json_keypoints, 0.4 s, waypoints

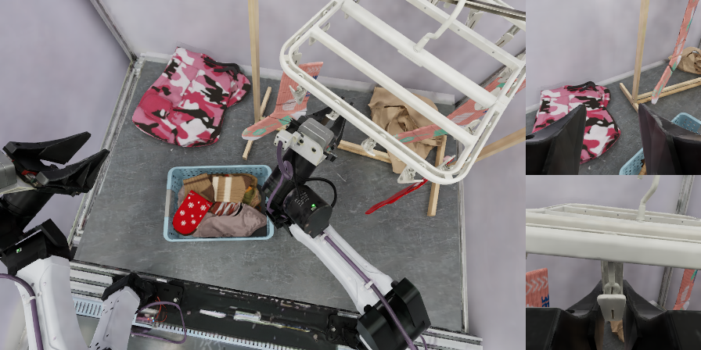R 420 -95 427, 80 -42 43, -49 -87 5, 14. L 293 347 372, 85 -50 18, -50 -86 0, 48. Camera 149 0 858, 28 5 -96, 17 -99 0
{"right": {"points": [324.0, -43.8, 375.5, 428.1, -79.8, 425.9, 411.6, -109.2, 427.7]}, "left": {"points": [191.3, 406.9, 351.0, 276.2, 318.1, 372.3, 310.4, 376.7, 372.0]}}

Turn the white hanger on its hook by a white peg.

{"right": {"points": [281.4, -109.5, 372.5, 384.4, -139.4, 428.6, 370.9, -168.3, 428.9]}, "left": {"points": [191.3, 406.9, 351.1, 276.2, 318.2, 372.4, 310.4, 376.7, 372.1]}}
